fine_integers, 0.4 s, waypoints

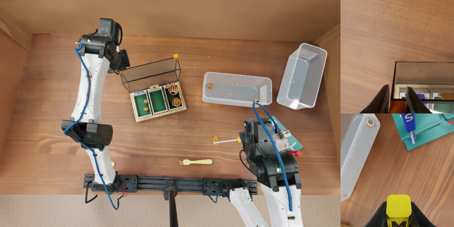R 207 -284 237, 34 -34 -88, -91 -35 -22, 17. L 491 231 188, 25 8 -96, 29 -96 -1, 16. Camera 156 9 862, 20 0 -98, 4 -100 0
20671,-28399,23738,24044,-17377,7536,1742,49121,23103,18804,-30366,-4463,-4056,1598

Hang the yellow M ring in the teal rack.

18263,-35409,23396,21837,-11831,12482,260,48737,22640,18511,-30483,-4200,-3701,1084
